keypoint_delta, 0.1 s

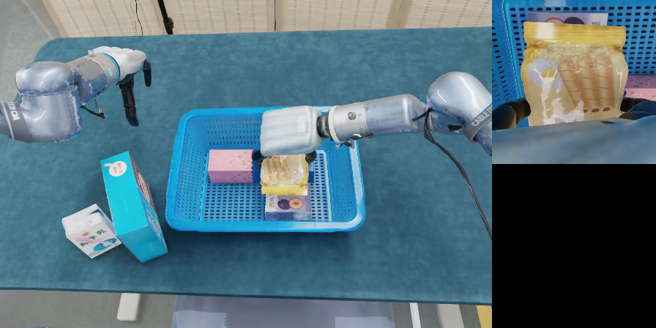R 28 616 401, 0 100 0, -100 0 5, 70, tips -10 86 127, -21 144 141, -24 80 87, -36 83 68, -53 81 63. L -244 543 499, 16 98 -11, 6 10 99, 99, tips 6 67 138, 17 156 141, 23 75 89, 35 81 71, 51 82 61. Camera 712, -6 84 54, 100 7 0

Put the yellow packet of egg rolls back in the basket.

R499512499454500501543499496t500500500i500500500 L493498503499500507499499495t500501500i500499500
